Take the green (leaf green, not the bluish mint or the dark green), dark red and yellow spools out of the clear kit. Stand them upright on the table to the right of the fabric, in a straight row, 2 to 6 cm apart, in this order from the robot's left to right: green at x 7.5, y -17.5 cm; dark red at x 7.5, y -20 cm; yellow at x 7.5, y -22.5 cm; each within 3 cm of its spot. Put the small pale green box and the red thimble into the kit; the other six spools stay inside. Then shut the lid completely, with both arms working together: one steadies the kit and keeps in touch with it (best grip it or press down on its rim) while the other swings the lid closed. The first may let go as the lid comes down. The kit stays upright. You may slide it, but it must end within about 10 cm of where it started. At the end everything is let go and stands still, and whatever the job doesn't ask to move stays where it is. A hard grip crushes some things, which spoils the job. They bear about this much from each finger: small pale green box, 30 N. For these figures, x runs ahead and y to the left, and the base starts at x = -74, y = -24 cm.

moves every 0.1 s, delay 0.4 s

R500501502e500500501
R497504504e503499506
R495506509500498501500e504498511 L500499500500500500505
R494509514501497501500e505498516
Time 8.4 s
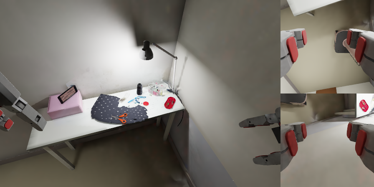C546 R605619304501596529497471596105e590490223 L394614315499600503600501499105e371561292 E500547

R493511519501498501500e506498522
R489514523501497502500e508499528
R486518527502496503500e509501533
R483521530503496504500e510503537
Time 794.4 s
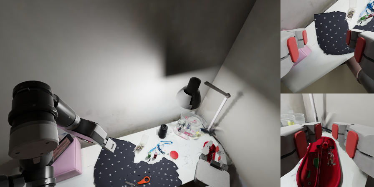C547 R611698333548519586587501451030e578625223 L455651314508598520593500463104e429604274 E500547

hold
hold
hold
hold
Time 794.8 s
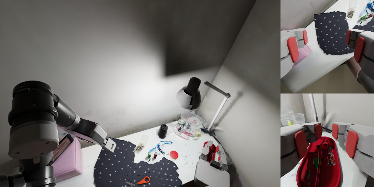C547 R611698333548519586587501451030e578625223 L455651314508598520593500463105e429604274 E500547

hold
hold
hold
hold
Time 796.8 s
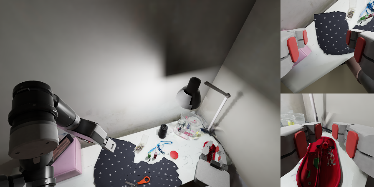C547 R611698333548519586587501451030e578625223 L455651314508598520593500463104e429604274 E500547

hold
hold
hold
hold
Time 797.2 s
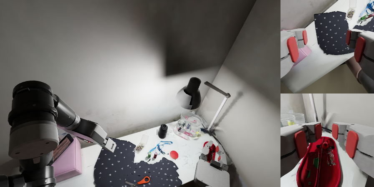C547 R611698333548519586587501451030e578625223 L455651314508598520593500463105e429604274 E500547

hold
hold
hold
hold
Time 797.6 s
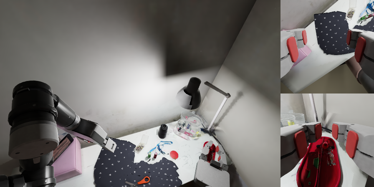C547 R611698333548519586587501451030e578625223 L455651314508598520593500463105e429604274 E500547

hold
hold
hold
hold
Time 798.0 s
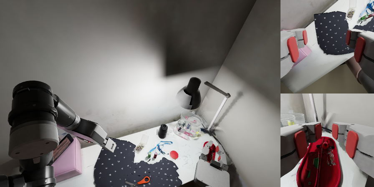C547 R611698333548519586587501451030e578625223 L455651314508598520593500463104e429604274 E500547

hold
hold
hold
hold
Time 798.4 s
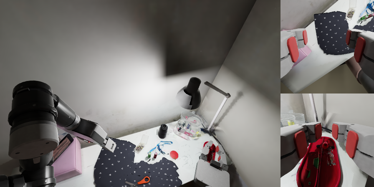C547 R611698333548519586587501451030e578625223 L455651314508598520593500463105e429604274 E500547

hold
hold
hold
hold
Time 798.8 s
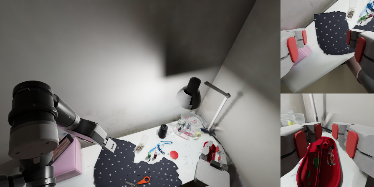C547 R611698333548519586587501451030e578625223 L455651314508598520593500463105e429604274 E500547

hold
hold
hold
hold
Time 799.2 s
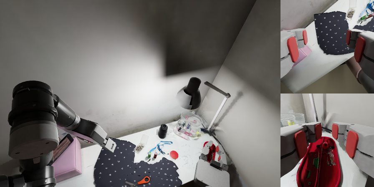C547 R611698333548519586587501451030e578625223 L455651314508598520593500463104e429604274 E500547

hold
hold
hold
hold
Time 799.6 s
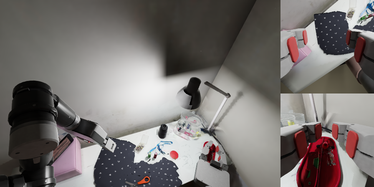C547 R611698333548519586587501451030e578625223 L455651314508598520593500463105e429604274 E500547

hold
hold
hold
hold
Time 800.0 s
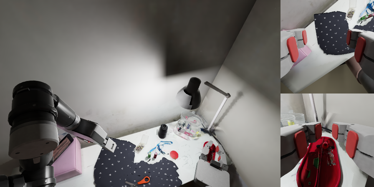C547 R611698333548519586587501451030e578625223 L455651314508598520593500463105e429604274 E500547

hold
hold
hold
hold
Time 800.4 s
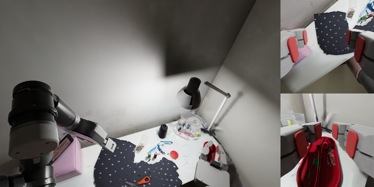C547 R611698333548519586587501451030e578625223 L455651314508598520593500463104e429604274 E500547

hold
Re511502510
Re520503520
R500500502e517501529
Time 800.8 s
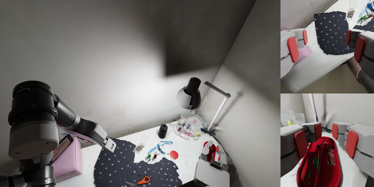C547 R611698333548519586587501451030e579625223 L455651314508598520593500463105e429604274 E500547

R502499503e508498534
R510490509501499493500e505501512
R522477515503499490500e505500516
R524481511503501492500e508502509
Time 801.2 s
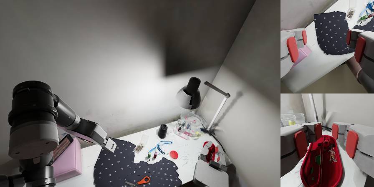C547 R609700332548521585586505450030e582626226 L455651314508598520593500463105e429604274 E500547

R521477518504499491500e506500522
R521481512503501492500e506501513
R521476519504499491500e505500522
R520481512504500493500e506501512
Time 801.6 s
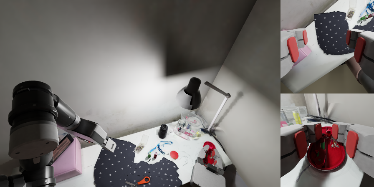C547 R605703330547525585587506450030e583625229 L455651314508598520593500463104e429604274 E500547

R520476518505499491500e505500523
R520482512503501493500e505501513
R518476519504499491500e506500521
R519481512503501492500e505501512
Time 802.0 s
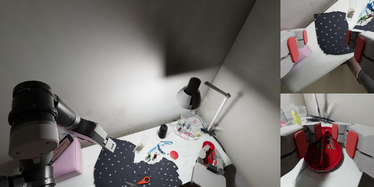C547 R606703330547525585587506450030e583625229 L455651314508598520593500463105e429604274 E500547

R521476518504500491500e506500520
R521481512504500493500e508501512
R511484515503498493500e505500516
R512495502500501496500e502501504
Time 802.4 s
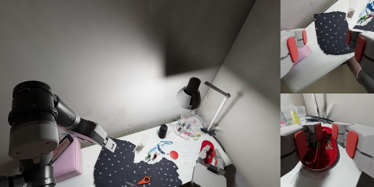C546 R606704330547525585587505450030e583625230 L455651314508598520593500463105e429604274 E500547

R505498502e503499508
R506500497e501501499
R501500503e499500504
R508499498e500501498
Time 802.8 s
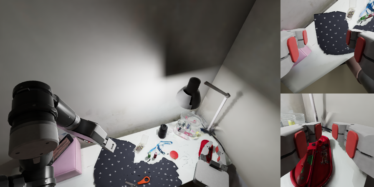C546 R610699334548519586587502451030e584626233 L455651314508598520593500463104e429604274 E500547

R499498504e500500505
R505500497e499501497
R498498504e498500504
R505501497e499501497
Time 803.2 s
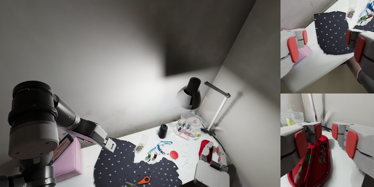C546 R610699333548519586587501451030e584625234 L455651314508598520593500463105e429604274 E500547

R498498504e498500504
R506501496e500501496
R497498504e499500503
R505501496e500501496
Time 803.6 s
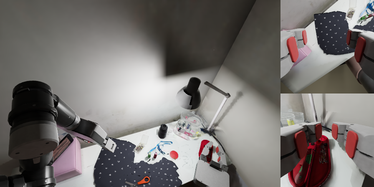C546 R610699333548519586587501451030e584625234 L455651314508598520593501463105e429604274 E500547

R496499503e498500504
R505501497e498501497
R497498504e498500503
R507499497e499501497
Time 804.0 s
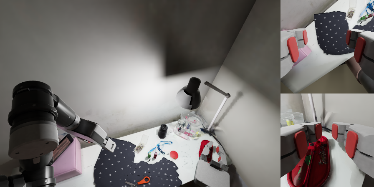C546 R611698334548519586587501451030e585625234 L455651314508598520593501463104e429604274 E500547

R497500502e498500503
R505502496e498501496
R498499503e498500503
R506500496e500501497
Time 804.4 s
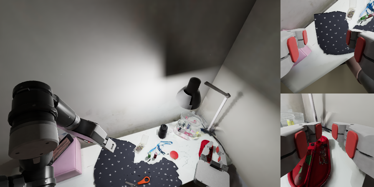C546 R611698333548519586587501451030e584625234 L455651314508598520593501463105e429604274 E500547

R497499504e498500503
R505502496e498501496
R498499502e498500503
R505500497e499501496
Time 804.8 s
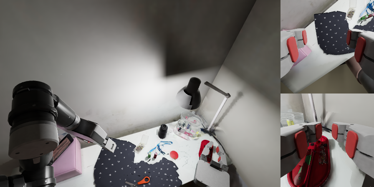C546 R611698333548519586587501451030e584625234 L455651314508598520593501463105e429604274 E500547

R498499504e498500504
R502501497e499501497
R497500502e498500503
R505500497e500501496
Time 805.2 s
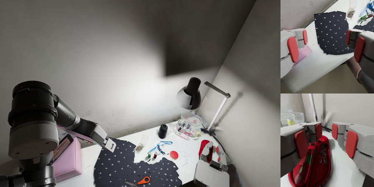C546 R610698334548519586587501451030e584625234 L455651314508598520593501463105e429604274 E500547

R498499503e499500503
R505501497e499501497
R498499503e498500503
R505501495e500501496
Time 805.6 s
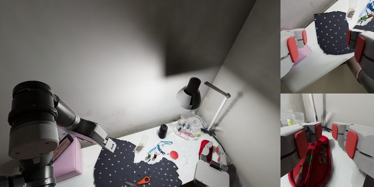C546 R610698334548519586587501451030e584625234 L455651314508598520593501463106e429604274 E500547

R496499503e499500503
R505501496e499501496
R498499503e499500504
R505500498e499501497
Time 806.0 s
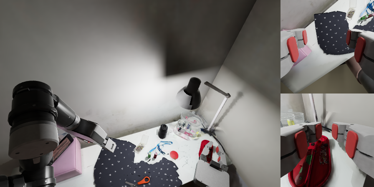C546 R610698334548519586587501451030e584625234 L455651314508598520593501463104e429604274 E500547

R498499503e499500503
R505501496e499501497
R498499503e499500503
R504501497e499501496
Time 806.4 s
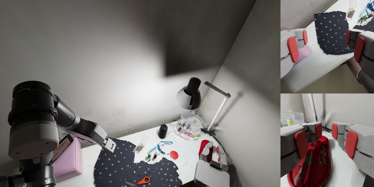C546 R610698334548519586587501451030e584625234 L455651314508598520593501463105e429604274 E500547

R498499503e498500503
R505501496
R497499503
hold
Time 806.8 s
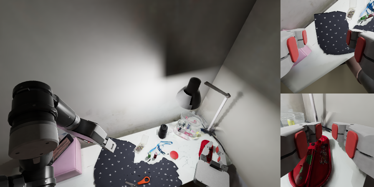C546 R610699333548519586587501451030e584625234 L455651314508598520593501463106e429604274 E500547

hold
hold
hold
hold
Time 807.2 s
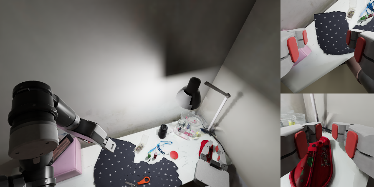C546 R611698333548519586587501451030e585625235 L455651314508598520593501463104e429604274 E500547

hold
hold
hold
hold
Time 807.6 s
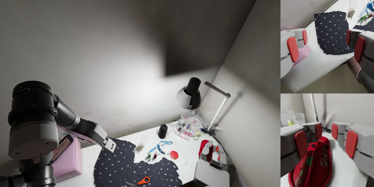C546 R611698334548519586587501451030e585625235 L455651314508598520593501463105e429604274 E500547

hold
hold
hold
hold
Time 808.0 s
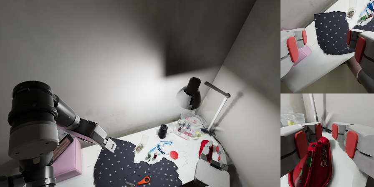C546 R611698334548519586587501451030e585625235 L455651314508598520593501463105e429604274 E500547

hold
hold
hold
hold
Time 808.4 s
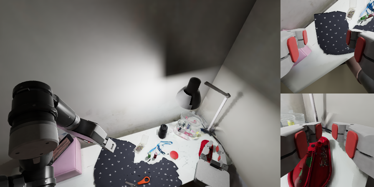C546 R611698334548519586587501451030e585625235 L455651314508598520593501463104e429604274 E500547

hold
hold
hold
hold
